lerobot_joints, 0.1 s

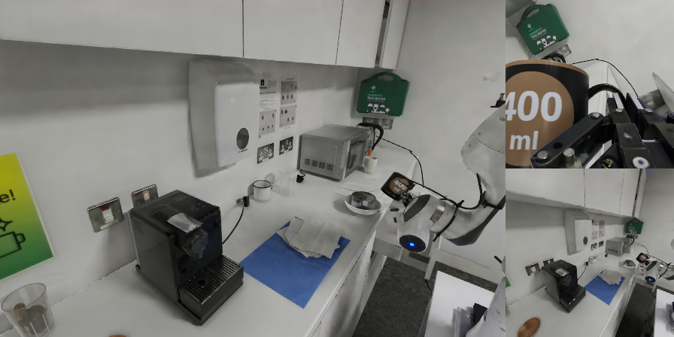R joints -23 -9 6 -168 -113 98 9, 336 296 132, 99 11 4, 12 -88 -46, 10. Camera -785 232 600, 71 60 -36, 65 -76 0
{"j1.pos": -23.3, "j2.pos": -9.1, "j3.pos": 6.4, "j4.pos": -167.9, "j5.pos": -112.6, "j6.pos": 97.6, "j7.pos": 9.1, "grip.pos": 12}

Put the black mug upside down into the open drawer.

{"j1.pos": -28.3, "j2.pos": -10.0, "j3.pos": 0.0, "j4.pos": -162.3, "j5.pos": -117.5, "j6.pos": 108.0, "j7.pos": 8.4, "grip.pos": 0}
